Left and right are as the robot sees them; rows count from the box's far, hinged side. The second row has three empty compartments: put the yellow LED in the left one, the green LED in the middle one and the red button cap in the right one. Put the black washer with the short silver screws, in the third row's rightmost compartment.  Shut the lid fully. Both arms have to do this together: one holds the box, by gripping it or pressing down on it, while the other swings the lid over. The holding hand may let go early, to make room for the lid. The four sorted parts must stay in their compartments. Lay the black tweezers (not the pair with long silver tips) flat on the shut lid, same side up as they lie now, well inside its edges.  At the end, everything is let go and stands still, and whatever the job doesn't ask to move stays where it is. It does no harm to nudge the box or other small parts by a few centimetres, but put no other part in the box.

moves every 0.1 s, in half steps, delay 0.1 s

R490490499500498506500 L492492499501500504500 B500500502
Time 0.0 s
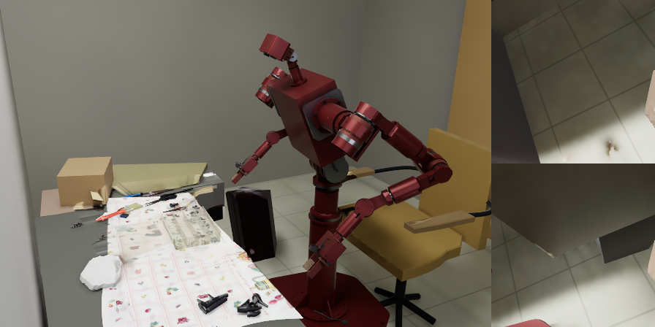C520 R486730801432570478494524597074e599654840 L555732602434572478495526597074e668652634 E500560

R478476497502498513500 L481484500501498511500
R460454493503496522500 L463466496502496520500
R444436490504492533500 L449452496504496527500e490512524
R439418486505490542500 L441436493505494535500
R438408484507490544500 L436422490505492542500
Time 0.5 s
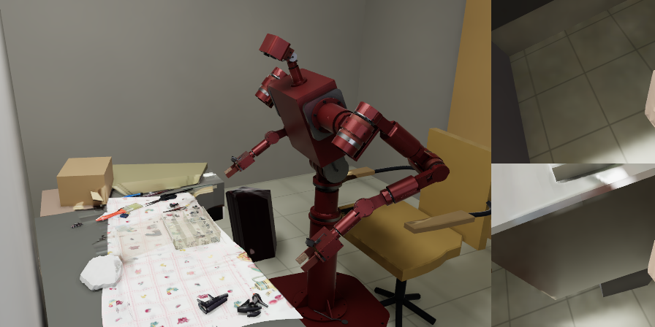C520 R475716799418552477484518597074e597655843 L546721601422558477487521597074e666653640 E500560

R445400480506490546500 L440416489505492542500
R454396479505490548500 L447414487505492542500
R466404481505492542500 L454410485505492542500
R475410481505492537500 L461406483505492542500
R483436486503494528500 L471416484505494537500
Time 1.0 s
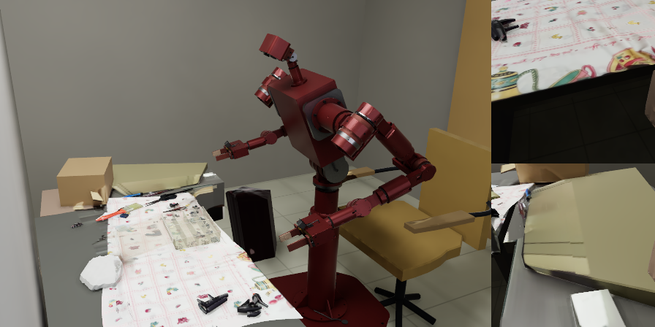C520 R463690794406516471471503596074e593657848 L533697597407525471473509596074e660658652 E500560

R490460491503496518500 L479426487504494533500
R496480494501498509500 L486450491503496524500
R501494498 L491470495503498516500
Re494498511 L494486498502500507500
Re494498511 L497496501
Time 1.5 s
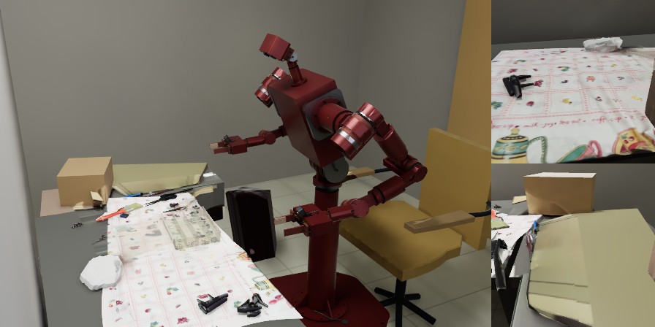C520 R462685793405508469469499595074e591658850 L530685594405507468468501595074e656660657 E500560

hold
L497500503
L497500503
hold
hold
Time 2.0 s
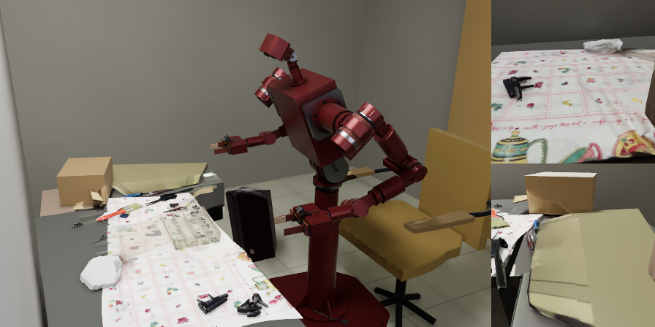C520 R462685793405508469469500595074e590658851 L530684594405507468468501595074e656660657 E500560

hold
B504503500
B507506500
B511509500
B513512500
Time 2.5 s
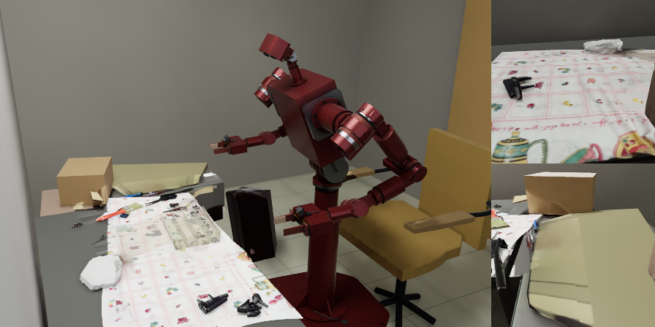C520 R462685792405508469469500595074e590658850 L529684593405507468468501595074e655660655 E500560

B514512500
B515513500
B515512500
B515513500
B515513500
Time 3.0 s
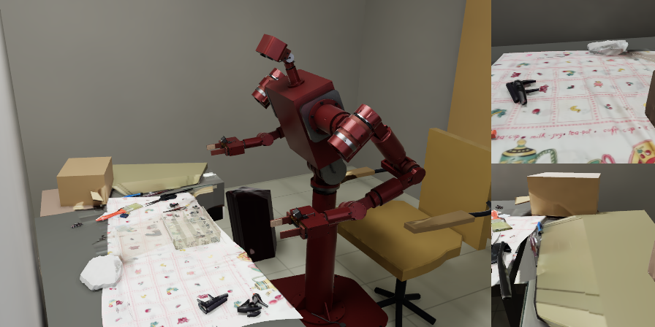C520 R458685786405508469469500595074e587658845 L526684588405507468468501595074e652660651 E500560

B514513500
B514513500
B514512500
B515512500
B515512500
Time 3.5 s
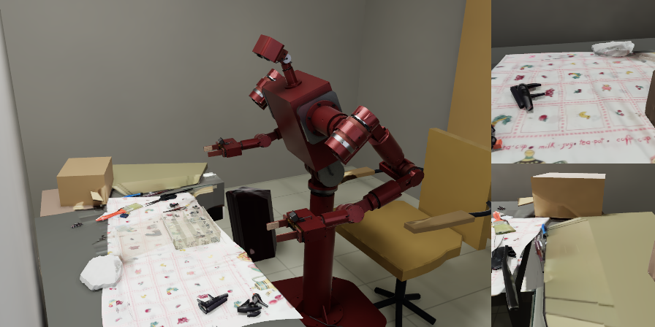C520 R455685781405508469469500595074e583658839 L523684583405507468468501595074e649660645 E500560

B515513500
B515513500
B515513500
B515513500
B514512500
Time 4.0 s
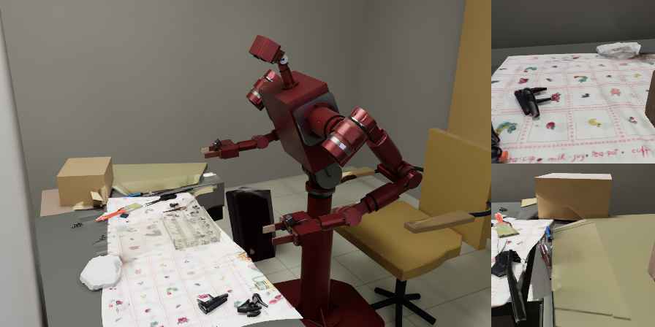C520 R452685776405508469469500595074e580658834 L519684577405507468468501595074e645660640 E500560

B514512500
B514512500
B514513500
B515513500
B515513500
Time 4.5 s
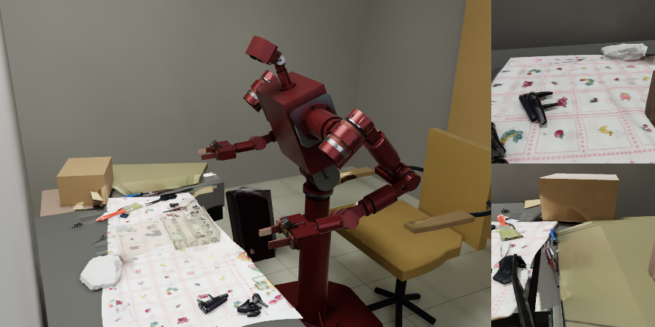C520 R449685771405508469469500595074e577658829 L516684572405507468468501595074e642660635 E500560

B515513500
B515512500
B515512500
B514512500
B514513500
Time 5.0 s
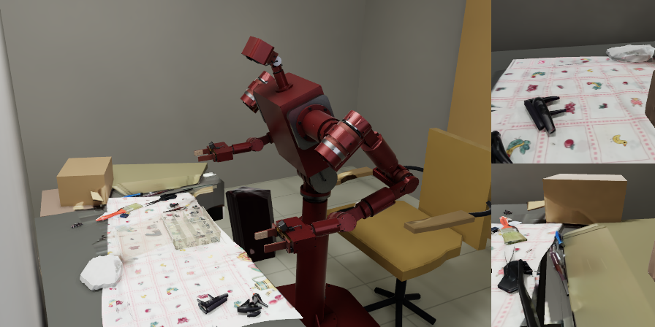C520 R445685765405508469469500595074e574658824 L513684567405507468468501595074e639660630 E500560

B514513500
B515513500
B515513500
B515512500
B515512500
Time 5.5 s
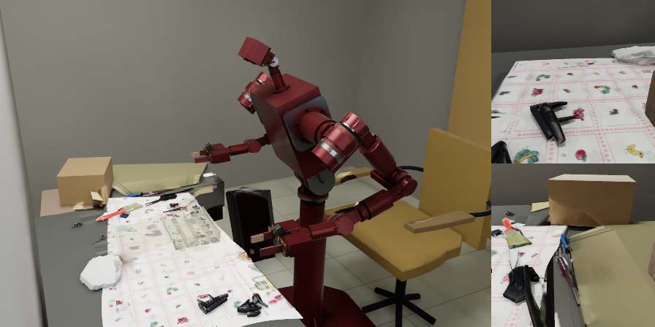C520 R442685760405508469469500595074e571658818 L510684561405507468468501595074e636660624 E500560

B514512500
B514513500
B514513500
B515513500
B515513500
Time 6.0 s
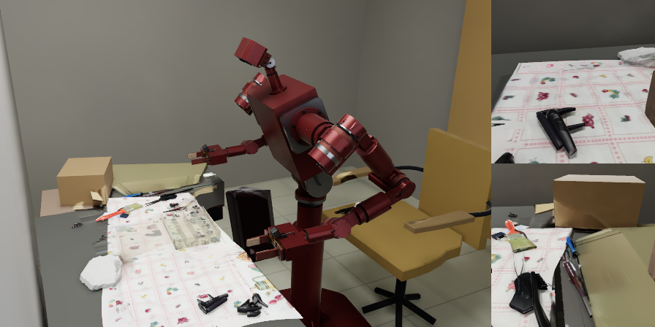C520 R439685755405508469469500595074e567658813 L507684556405507468468501595074e633660619 E500560

B515512500
B515512500
B514512500
B514513500
B514513500
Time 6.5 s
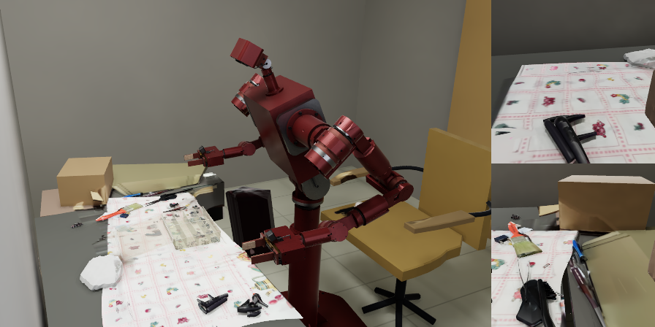C520 R436685750405508469469500595074e564658808 L503684551405507468468501595074e629660614 E500560

B515513500
B515512500
B515512500
B515512500
B514513500
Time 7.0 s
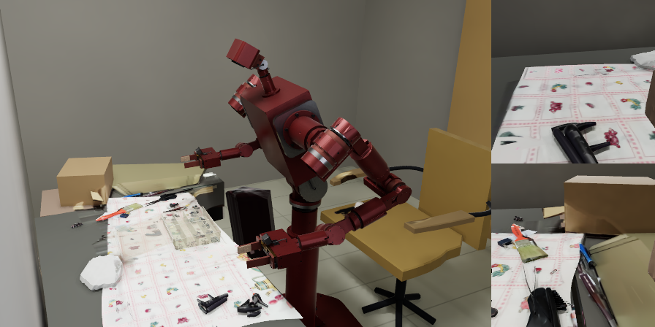C520 R433685745405508469469500595074e561658803 L500684546405507468468501595074e626660609 E500560

B514513500
B514513500
B515513500
B511509500
B507506500
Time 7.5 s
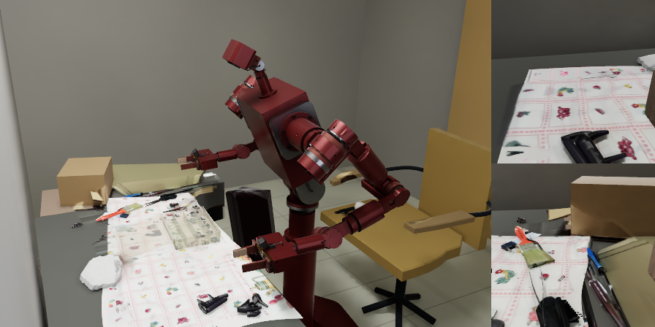C520 R430685739405508469469500595074e558658798 L497684541405507468468501595074e624660604 E500560

hold
hold
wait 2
R499502502e499498504
R498506506499498496500e494496513
R497512510500496494500e489492522
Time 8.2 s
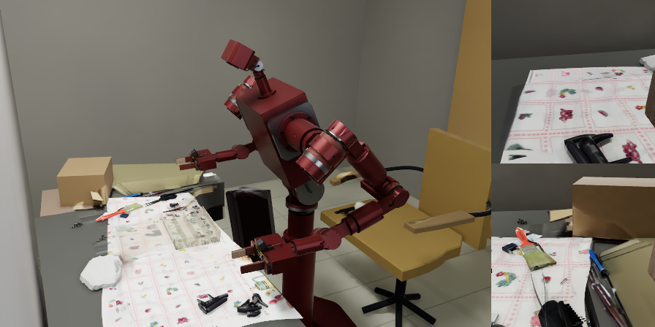C520 R429686739406510468468501595074e556657799 L497684540405507468468501595074e623660603 E500560

R495518515502494492500e481490532
R491522520501494490500e474484542
R489524526502494488500e467480550
R486526529501492485500e460474557
R483528532501490484500e453468560
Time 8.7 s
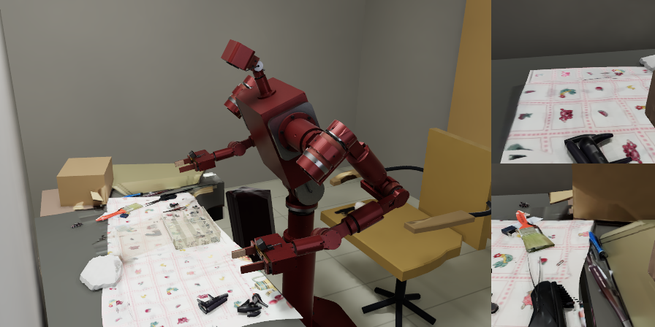C520 R427691744409519463463504593074e548652810 L497684540405507468468501595074e623660603 E500560

R479526537504490482500e445462564
R476524541506492481500e436456566
R472522541505492478500e428448565
R465518541504492476500e418442564
R462512540506492477500e409436559
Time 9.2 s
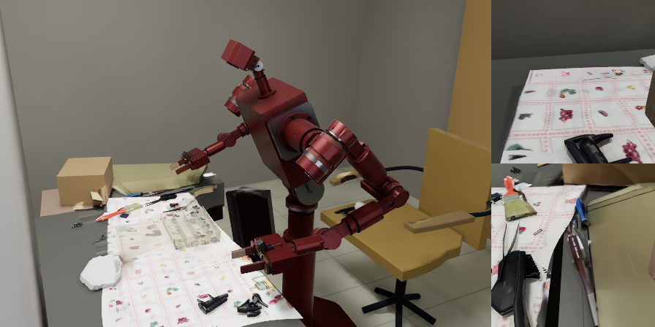C520 R420697756418538457457508590074e530639827 L497684540405507468468501595074e623661603 E500560

R457506534504494476500e404428551
R453500529506494477500e393420545
R448494525511492478500e383414536
R446488512510494476500e380414520
R446482499510494476500e378414506
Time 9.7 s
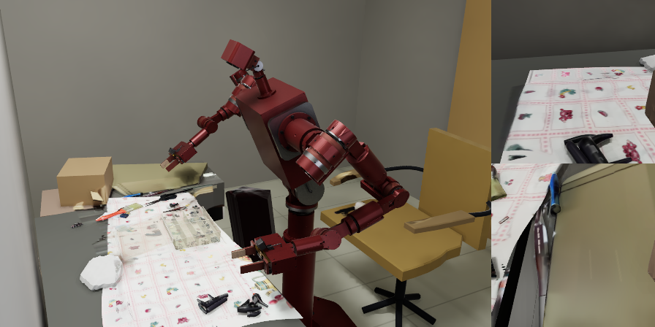C520 R407697763432558456456515588074e502619836 L496684540405507468468501595074e623661603 E500560

R447478489510496476500e377412491
R449478475508498475500e375410476
R458482461510496476500e373414463
R455470450511496478500e381414446
R465474434510498476500e383420432
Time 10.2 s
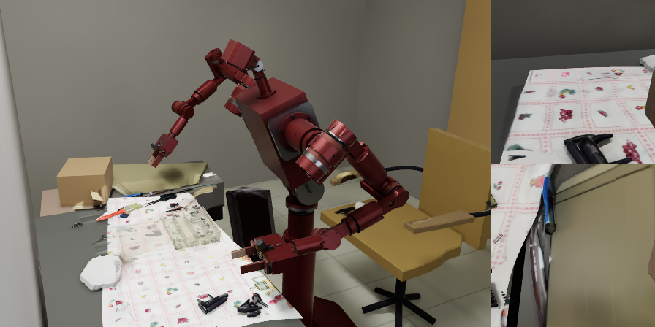C520 R393691755448576461458517589074e470596829 L496684540405507468468501595074e623661603 E500560

R477476423511498478500e390426418
R488480414513498479500e398430408
R499484407513496479500e407438398
R511488401513498479500e418446389
R523492398513498479500e428452384
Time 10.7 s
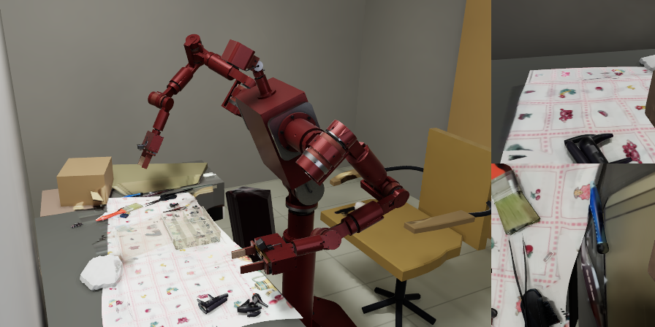C520 R391686732466589470462516591074e444578804 L496684540405507468468501595074e623660603 E500560

R535496398513496479500e438458379
R547500402513498481500e451466379
R556504407514498482500e461474380
R562508413516498484500e469482383
R568510421514498483500e480486388
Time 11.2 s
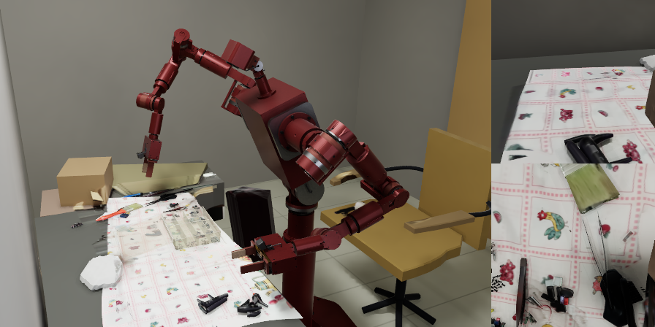C520 R404686706483597482463511592074e431569773 L497684540405507468468501595074e623660603 E500560

R572510429513498485500e488490395
R571510437514498488500e494494403
R570510447514496488500e499498411
R567510457512498489500e502500423
R560508463509500490500e505500432
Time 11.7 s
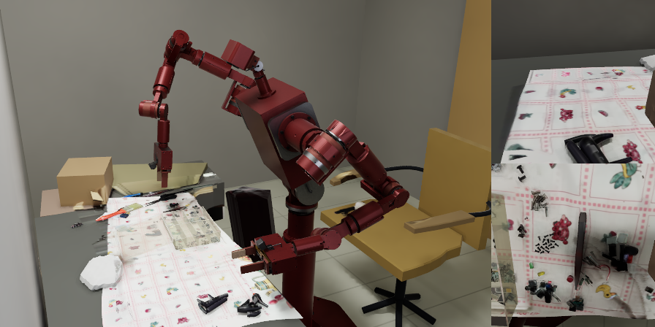C520 R423689690495600494463504593074e428568748 L497684540405507468468501595074e623660603 E500560

R552508471509500492500e506502443
R541506478508498494500e506502456
R530504485506498496500e506502468
R517502493e503500484
R507500498e502500494
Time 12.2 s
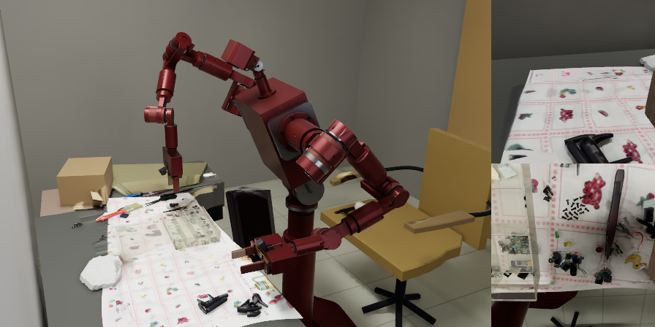C520 R432690685500600500463500593074e429568737 L497684540405507468468501595074e623660603 E500560

hold
hold
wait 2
R503506499500498500460
R506510500500496500460
R513518500500492500465
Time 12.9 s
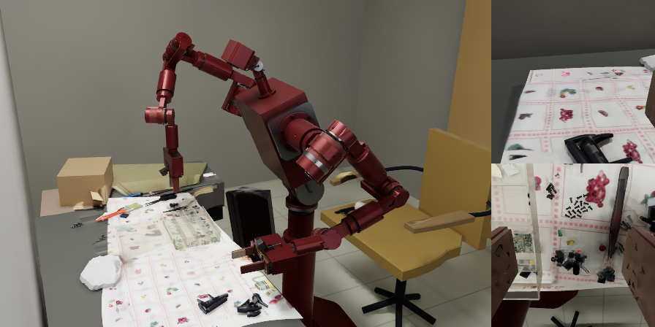C520 R433691685500600499462500592038e429569736 L497684540405507468468501595074e623660603 E500560

R516524501500490500475
R525534502500486500493
R529542501500482500500
R525544500500486500500
R521544501500490500500
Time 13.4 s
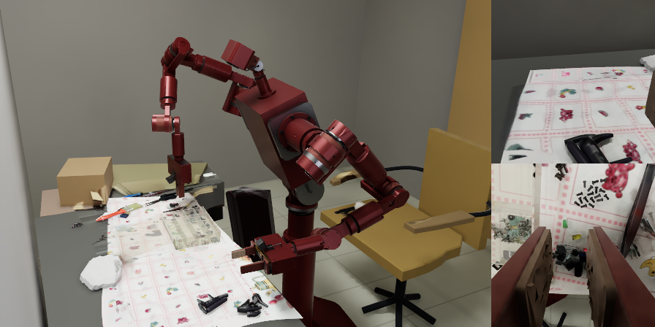C520 R439700684500600499450501587014e428573730 L497684540405507468468501595074e623660603 E500560

R513544498502492501500
R506544496
R504540495
R504536495e487536494
R503524497e487530502
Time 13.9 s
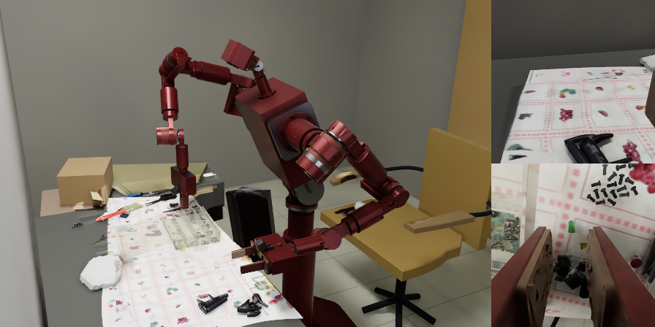C520 R442712684499600501447499585014e427580724 L497684540405507468468501595074e623660603 E500560

R503516499
R501508498
hold
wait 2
R498508499
R498514499
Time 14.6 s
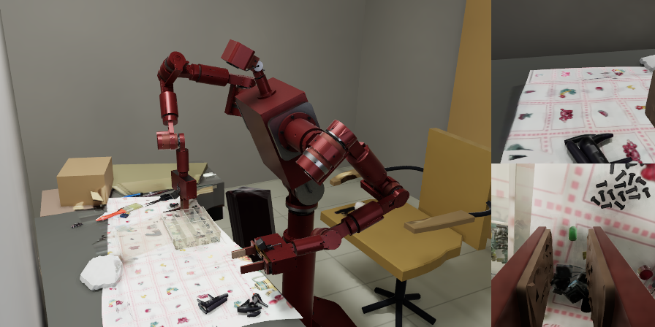C520 R442714684500600500447500585014e425585723 L497684540405507468468501595074e623660603 E500560

R498522499
R496528501
R498522499e487530508
R502516501e487526513
R502510501
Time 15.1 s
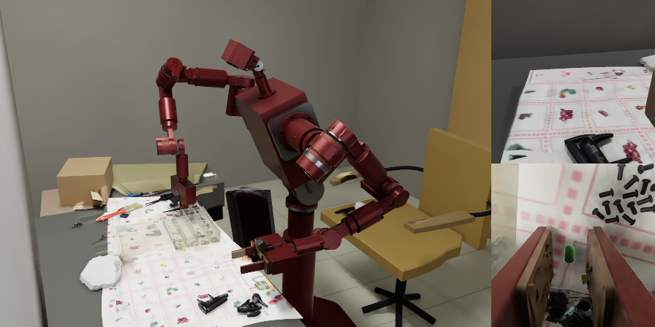C520 R441720684500600501447499585014e424590723 L497684540405507468468501595074e623660603 E500560

R500506500
hold
hold
hold
hold
hold
R500502500
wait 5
R500502500
hold
hold
hold
hold
R500502500498500499486
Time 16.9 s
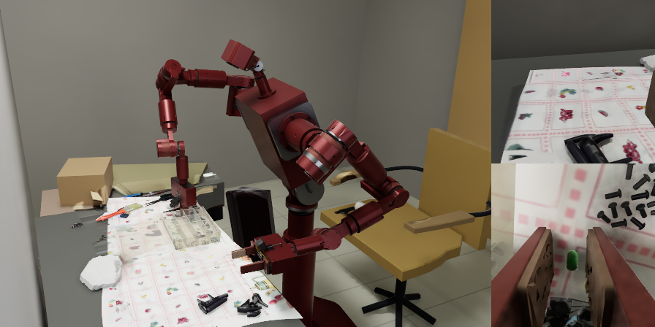C520 R441721684500600501447499585014e423592723 L497684540405507468468501595074e623660603 E500560

R500502500498500499486
hold
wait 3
R500488500500500500507
R500476500
R498456499
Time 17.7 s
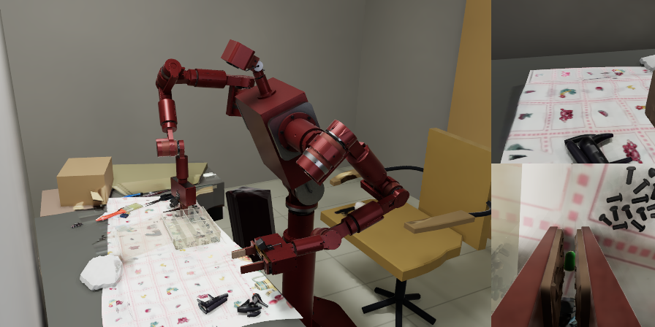C520 R441719684500600500447500585004e423589725 L497684540405507468468501595074e623660603 E500560

R500438500
R498440493
R499450489500502500500
R502472469500508500500
R504490449500510500500
